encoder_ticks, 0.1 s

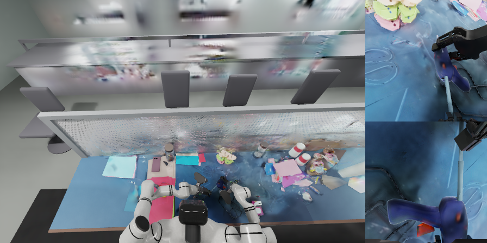R joints 5 107 -98 -98 -152 -64 66, 395 -253 92, 53 14 -84, 66 56 50, 41. L joints -55 -113 144 80 137 42 -223, 301 -137 104, 20 -57 -80, -71 -64 28, 5. Camera -64 28 1316, 66 4 -75, 5 -100 -2
2109,3265,938,935,323,1323,2794,41,1421,760,3691,2955,3609,2527,-494,5

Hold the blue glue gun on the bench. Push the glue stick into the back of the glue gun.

2110,3263,940,936,323,1324,2793,0,1427,764,3695,2966,3611,2539,-499,0
